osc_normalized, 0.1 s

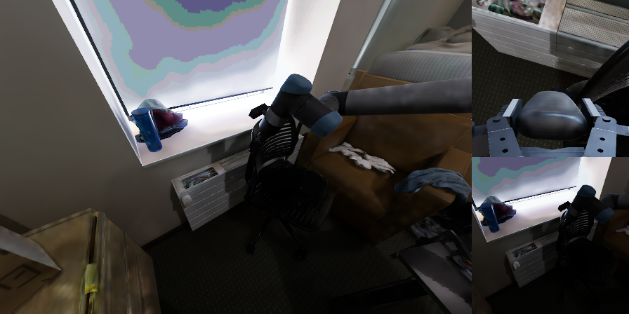R 606 687 104, 26 25 -93, 64 -76 -3, 49. Camera 119 874 488, 74 -15 -65, -18 -98 2

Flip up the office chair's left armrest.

[0.008, 0.007, -0.001, -0.011, 0.009, 0.006, 0.30]
